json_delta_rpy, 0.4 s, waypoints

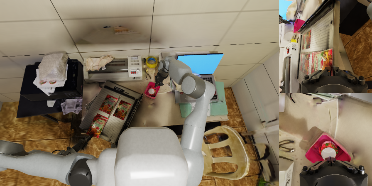R 587 -152 109, -5 20 -98, -96 -28 -1, 0. L 215 333 46, 67 -53 -52, -51 18 -84, 8. Camera 41 -11 1234, 40 -1 -92, -1 -100 1

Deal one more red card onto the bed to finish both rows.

{"right": {"position": {"x": 0.1, "y": -0.1, "z": 0.2}, "rotation": {"roll": 0.1, "pitch": 0.0, "yaw": -0.1}}, "left": {"position": {"x": -0.7, "y": 0.9, "z": 9.2}, "rotation": {"roll": 0.1, "pitch": 0.1, "yaw": 0.2}, "grip": 0.00}}
